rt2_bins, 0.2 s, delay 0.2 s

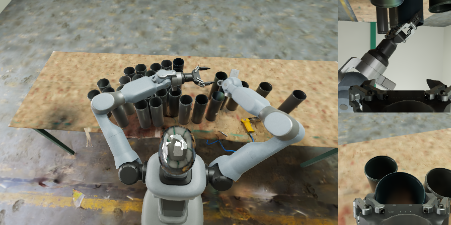R 625 -337 288, 67 -18 -72, -26 -97 -1, 88. L 543 -200 459, 19 -98 -2, 98 19 5, 103. Camera -198 14 1224, 53 3 -85, 4 -100 -1

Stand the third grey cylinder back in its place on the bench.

0 128 127 120 128 128 128 139 128 128 128 128 128 128 1
